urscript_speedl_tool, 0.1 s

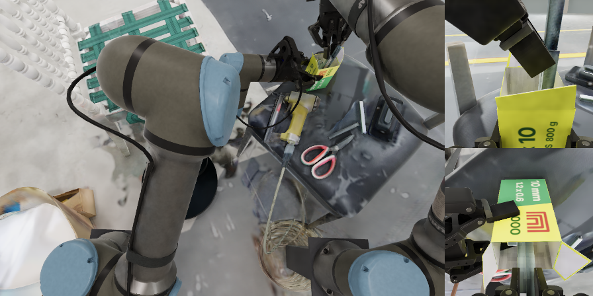R 301 610 497, 14 81 -57, 98 -1 22, 17. L 284 683 494, 92 34 21, 22 0 -98, 54. Camera 759, -2 95 33, 100 2 0

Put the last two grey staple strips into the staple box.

speedl(in_tool([0.048, 0.001, 0.021, 0.00, -0.32, 0.00]), a=5) # right
rq_move(254) # right
speedl(in_tool([0.000, 0.000, 0.000, 0.00, 0.00, 0.00]), a=5) # left
rq_move(214) # left
